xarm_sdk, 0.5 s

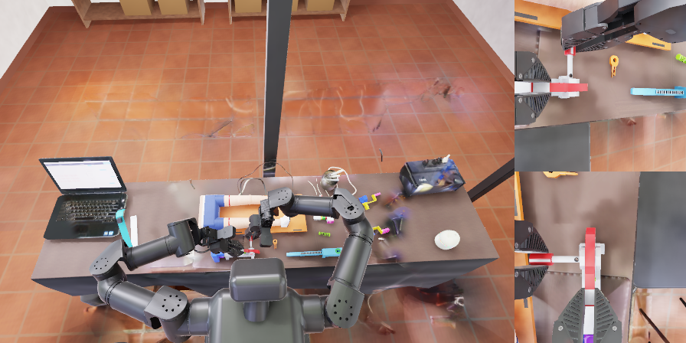R 364 10 65, -6 24 -97, -1 97 24, 15. L 295 62 75, 0 -57 -82, -100 0 1, 12. Camera -82 -1 1339, 53 -2 -84, -4 -100 0
right.set_servo_cartesian([363.7, 9.6, 65.4, 165.8, -3.1, -178.8])
right.set_gripper_position(121)
left.set_servo_cartesian([295.5, 61.8, 75.3, 179.6, -34.5, -89.5])
left.set_gripper_position(94)

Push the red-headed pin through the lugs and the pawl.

right.set_servo_cartesian([355.1, 9.6, 65.6, 165.9, -3.4, -178.4])
right.set_gripper_position(0)
left.set_servo_cartesian([295.6, 61.8, 75.5, 179.6, -34.4, -89.5])
left.set_gripper_position(0)
